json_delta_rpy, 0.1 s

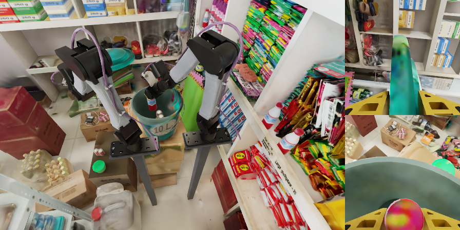R 297 72 53, 52 47 -71, 68 -74 0, 27. L 398 367 178, 100 -3 -7, 7 9 99, 23. Camera -373 54 638, 64 -10 -76, -15 -99 0

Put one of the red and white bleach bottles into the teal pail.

{"right": {"position": {"x": -0.9, "y": -1.3, "z": -13.8}, "rotation": {"roll": -0.2, "pitch": 0.3, "yaw": 0.0}, "grip": 0.00}, "left": {"grip": 0.00}}
